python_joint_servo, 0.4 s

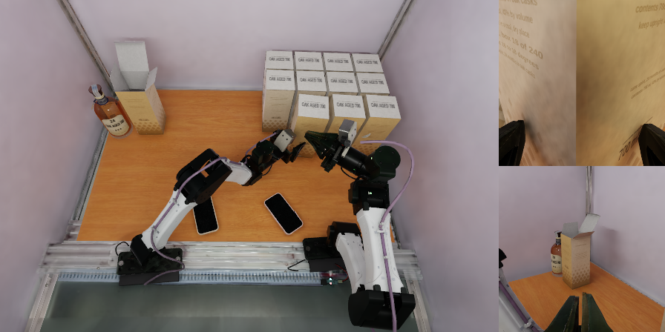R joints -9 34 33 14 -63 11, 217 -191 363, 59 80 10, 80 -60 0, 3. L joints -53 143 85 56 1 -1, 389 -222 106, 58 -82 -3, -82 -58 0, 70. Camera -183 14 945, 48 -5 -87, -8 -100 2
right.servo_j([-0.162, 0.598, 0.577, 0.242, -1.093, 0.197])
right.gripper.move(0.003)
left.servo_j([-0.925, 2.488, 1.489, 0.974, 0.026, -0.009])
left.gripper.move(0.070)

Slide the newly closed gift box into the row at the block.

right.servo_j([-0.162, 0.604, 0.580, 0.227, -1.095, 0.188])
left.servo_j([-0.936, 2.518, 1.573, 0.767, 0.021, -0.007])
